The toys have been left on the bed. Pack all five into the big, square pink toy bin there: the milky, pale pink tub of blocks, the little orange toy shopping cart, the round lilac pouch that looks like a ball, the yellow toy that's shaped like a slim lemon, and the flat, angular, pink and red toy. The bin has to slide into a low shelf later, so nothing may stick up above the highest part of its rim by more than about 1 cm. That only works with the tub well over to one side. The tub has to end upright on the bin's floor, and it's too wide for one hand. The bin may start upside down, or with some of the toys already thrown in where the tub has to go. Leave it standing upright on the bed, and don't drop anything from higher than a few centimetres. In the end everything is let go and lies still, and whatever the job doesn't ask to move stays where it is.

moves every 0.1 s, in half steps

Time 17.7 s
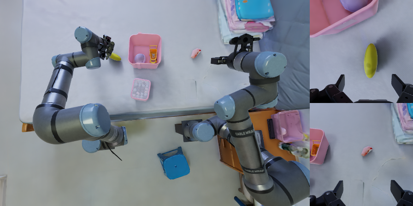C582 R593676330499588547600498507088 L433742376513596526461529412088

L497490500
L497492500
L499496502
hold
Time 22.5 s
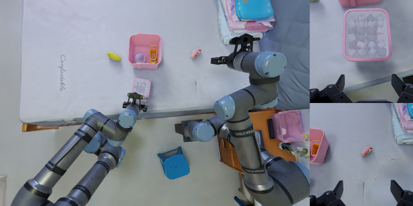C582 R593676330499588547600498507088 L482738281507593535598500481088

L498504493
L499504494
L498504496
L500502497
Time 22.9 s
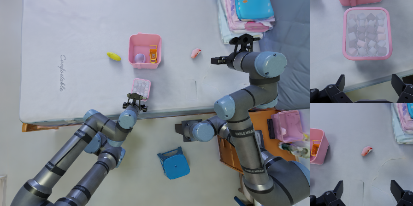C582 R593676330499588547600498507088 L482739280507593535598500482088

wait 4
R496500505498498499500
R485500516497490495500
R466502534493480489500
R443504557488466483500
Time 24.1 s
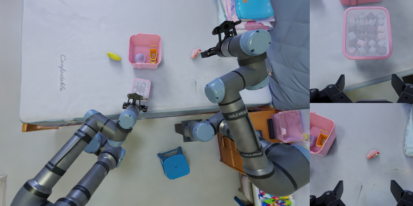C582 R579677343499592538593487535088 L481739280507593535598500481088

R314562644470402461500
R293582648466394458500
R336570613473416469500
R324588608472414471500
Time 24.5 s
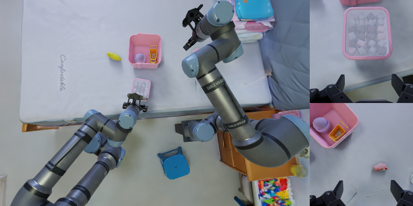C582 R558685360501597526568480570088 L482739280507593535598500481088

R310606603471410469500
R287632603466400468500
R329610579474420475500
R322626571473416476500
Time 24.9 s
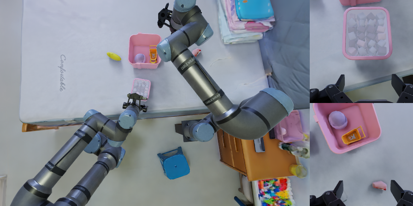C582 R535698372505599515536484592088 L482739280507593535598500481088

R319640562472416478500
R310658554469412478500
R350628540475432483500
R354632531475434483500
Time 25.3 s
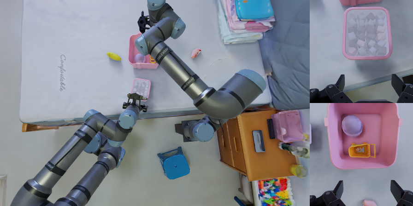C582 R515715379510599506502493600088 L482739280507593535598500481088

R366630522475438486500
R374628515477440487500
R390616510479446488500
R417592506485460490500
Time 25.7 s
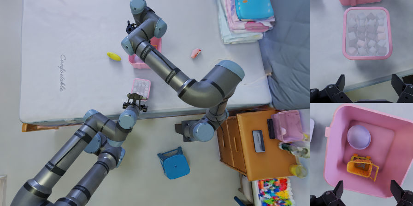C582 R500729381515599500478503597088 L482739280507593535598500481088

R445562502489474494500
R467538500492484497500
R483520499497492498500
R491510498
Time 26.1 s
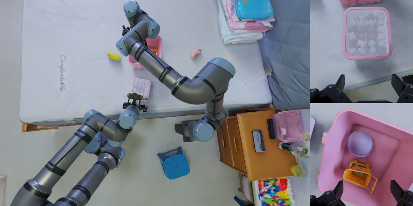C582 R495735381517598498469507595088 L482739280507593535598500481088

R496504499
hold
hold
hold
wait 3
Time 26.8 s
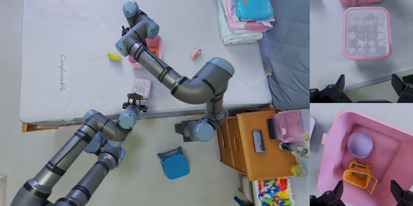C582 R494735381518598498469507595088 L482739280507593535598500481088

R502512501497500500478
R502524501496500499478
R503536502494500498478
R503542502492500497490
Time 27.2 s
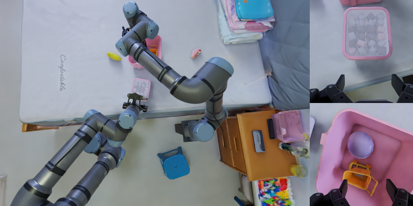C582 R494738381518598497469509595070 L482739280507593535598500481088

R503536502495500496491
R503538502495500496478
R503540502494500495478
R505542504492500497478
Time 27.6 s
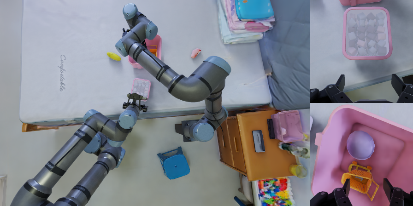C582 R495742381520598495469512594059 L482739280507593535598500481088

R505546504492500497490
R503536502492502497492
R503538502494502498480
R503540502495502496480
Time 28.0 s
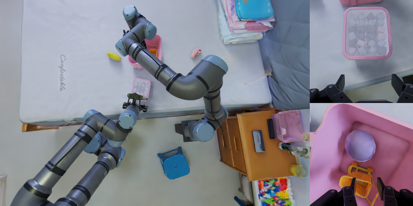C582 R495747382521597492469515594043 L482739280507593535598500481088

R504544501495500496480
R504546501494500495490
R504542501494500498494
R504544501
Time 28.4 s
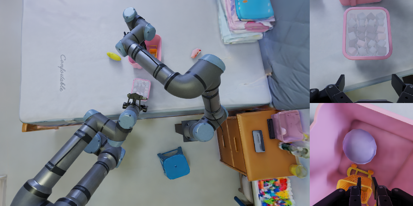C582 R495752382523597490469517594023 L482739280507593535598500481088

R504544501
R506546499
R507550498
R507550498
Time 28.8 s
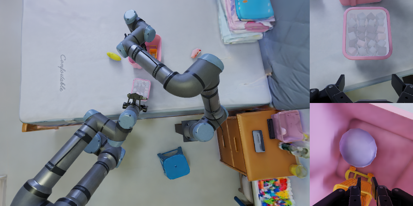C582 R496758382523597489469518593024 L482739280507593535598500481088

R507550498
R507550498
R508552496
R507540498
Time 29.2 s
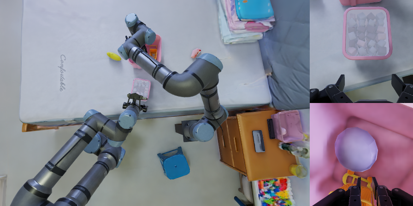C582 R496763381523597489469518593024 L482739280507593535598500481088

R505540497
R502540494502500504500
R501544493502498507500
R500546490504498508500
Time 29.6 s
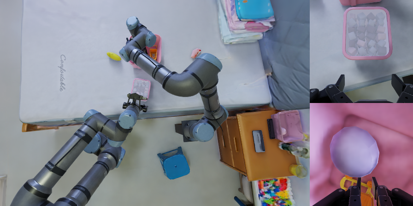C582 R497768381522597489469517593024 L482739280507593535598500481088

R500544490504498508500
R491530485508496516500
R480518480512492527500
R482508481510494523500
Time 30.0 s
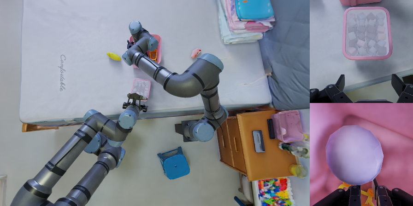C582 R496773379516598492467513593024 L482739280507593535598500481088

R476502476512492530500
R473498473515490532500
R476498479512492527500
R479496481510494520500
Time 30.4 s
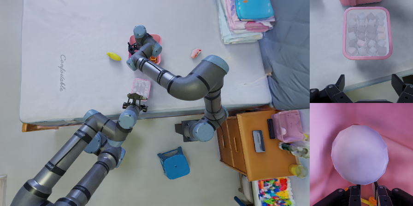C582 R493773377505600498462504593024 L482739280507593535598500481088

R482496484505496514500
R489492489504498508500
R493486492
R500458500
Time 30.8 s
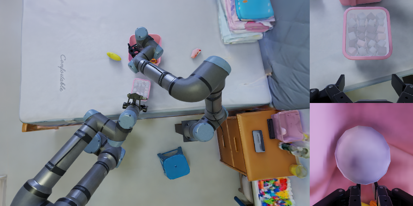C582 R491773375501600500461500592024 L482739280507593535598500481088

R506432505
R511398509500496500500
R516372512498492499500
R519384512497476495506
